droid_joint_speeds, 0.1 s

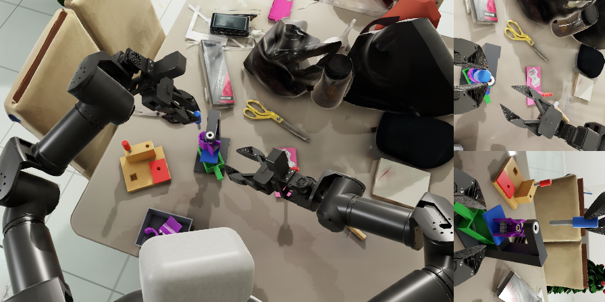R joints -95 -57 128 -113 -75 -11 -4, 489 -47 130, 51 75 -42, 82 -57 0, 55. L joints -77 34 -55 -88 16 53 -80, 546 56 271, 1 -63 -78, -100 -2 0, 19. Camera 32 -48 1164, 42 2 -91, 7 -100 1

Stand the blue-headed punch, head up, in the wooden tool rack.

[0.00, 0.00, 0.00, 0.00, 0.00, 0.00, 0.00, 0.42, 0.83, 0.75, 0.50, -0.44, 0.11, 0.01, 0.53, 1.00]
